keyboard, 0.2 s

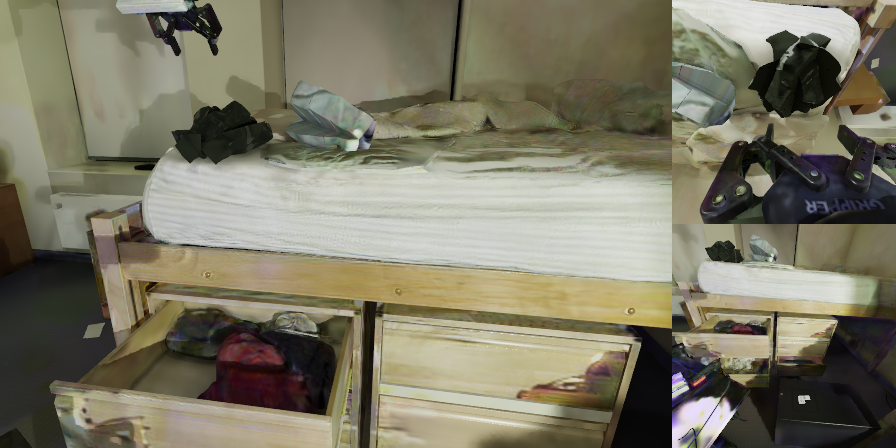R -321 -98 963, 10 79 60, -98 0 17, 87. Camera 135, 0 31 95, 100 0 0

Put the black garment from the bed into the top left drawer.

> f2 w2
